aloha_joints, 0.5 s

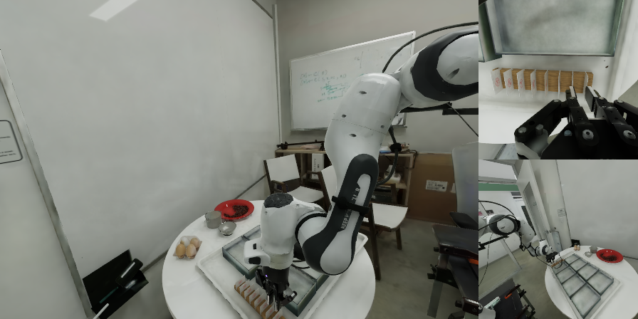R joints 5 54 9 -105 -25 162 -41, 599 167 72, 8 1 -100, -96 27 -8, 21. Camera 400 572 628, 55 -80 -24, -83 -55 -9
[0.089, 0.948, 0.149, -1.832, -0.440, 2.828, -0.713, 0.24]

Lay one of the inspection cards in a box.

[0.079, 0.956, 0.170, -1.817, -0.408, 2.799, -0.724, 0.24]
